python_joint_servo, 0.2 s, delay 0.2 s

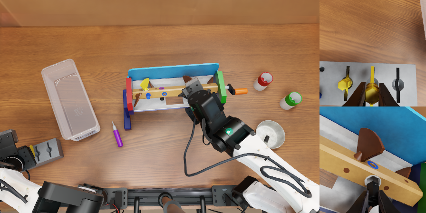R joints 38 71 51 -28 25 -6, 315 -99 204, 76 4 -65, 38 -84 39, 13. L joints 73 73 44 -38 27 46, 158 488 127, 54 19 -82, 34 -94 1, 13. Camera 29 40 917, 33 -1 -94, -2 -100 1
right.servo_j([0.662, 1.234, 0.886, -0.491, 0.444, -0.098])
right.gripper.move(0.013)
left.servo_j([1.266, 1.271, 0.765, -0.656, 0.466, 0.795])
left.gripper.move(0.013)

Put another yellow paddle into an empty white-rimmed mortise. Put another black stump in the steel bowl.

right.servo_j([0.662, 1.226, 0.886, -0.488, 0.444, -0.098])
right.gripper.move(0.006)
left.gripper.move(0.000)
